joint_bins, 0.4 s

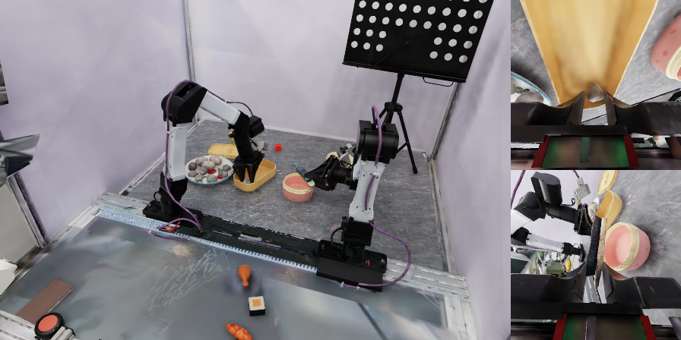R joints 4 91 20 44 -65 41, 246 -119 104, 30 94 -18, 33 -28 -90, 32. L joints -29 102 63 -41 10 -18, 249 115 38, 5 -24 -97, -21 -95 22, 40. Camera -778 -256 817, 79 26 -56, 32 -95 0

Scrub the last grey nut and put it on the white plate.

128 128 128 128 128 128 0 128 128 128 128 127 128 121
